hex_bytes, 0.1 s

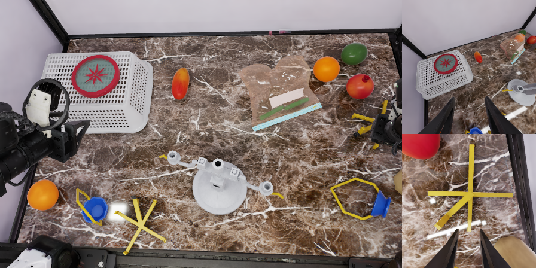R 430 799 332, 10 97 22, 93 -1 -37, 35. L -305 559 290, 31 59 74, 92 0 -38, 50. Camera 850, -7 91 41, 100 7 0

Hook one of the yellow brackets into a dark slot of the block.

7FC7FE82D8008008009FA800800800800800800785
